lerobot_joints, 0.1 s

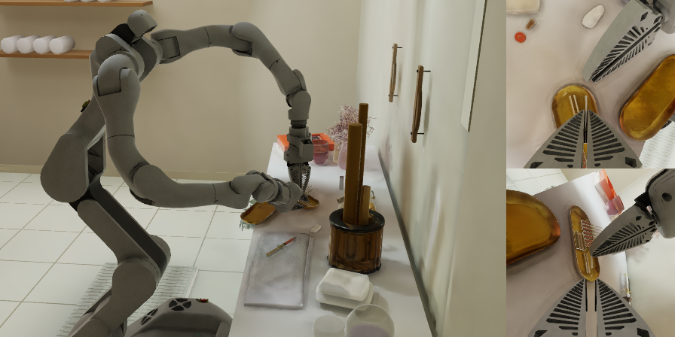R joints -38 -31 -33 -90 -37 22 34, 538 71 42, 41 77 -48, 57 20 80, 14. L joints -51 33 125 -90 -73 52 -24, 523 146 49, 4 -10 -99, -93 -37 0, 2. Camera 552 -1767 836, -10 93 -34, 99 10 0
{"right_j1.pos": -37.6, "right_j2.pos": -30.7, "right_j3.pos": -33.3, "right_j4.pos": -89.8, "right_j5.pos": -36.7, "right_j6.pos": 22.1, "right_j7.pos": 33.6, "right_grip.pos": 12, "left_j1.pos": -51.1, "left_j2.pos": 33.3, "left_j3.pos": 124.9, "left_j4.pos": -90.1, "left_j5.pos": -72.7, "left_j6.pos": 51.9, "left_j7.pos": -24.3, "left_grip.pos": 2}

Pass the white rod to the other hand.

{"right_j1.pos": -37.2, "right_j2.pos": -30.1, "right_j3.pos": -34.0, "right_j4.pos": -89.5, "right_j5.pos": -38.4, "right_j6.pos": 22.4, "right_j7.pos": 32.2, "right_grip.pos": 12, "left_j1.pos": -51.1, "left_j2.pos": 33.3, "left_j3.pos": 124.9, "left_j4.pos": -90.1, "left_j5.pos": -72.7, "left_j6.pos": 51.9, "left_j7.pos": -24.3, "left_grip.pos": 0}
